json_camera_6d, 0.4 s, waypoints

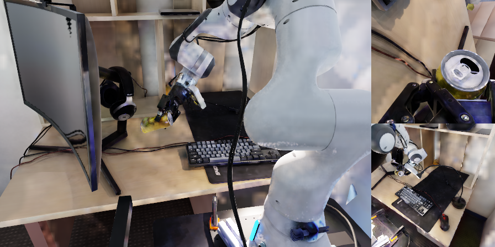R -98 -1 967, -48 84 -24, -32 -43 -85, 61. Camera 579, 0 -88 -47
{"arm": {"position": [-0.098, -0.001, 0.967], "rotation": [0.814, 0.332, -0.476, -0.320, -0.428, -0.845], "gripper": 0.061}}

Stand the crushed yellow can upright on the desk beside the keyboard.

{"arm": {"position": [-0.107, 0.023, 0.918], "rotation": [0.601, -0.059, -0.797, -0.672, -0.577, -0.464], "gripper": 0.021}}
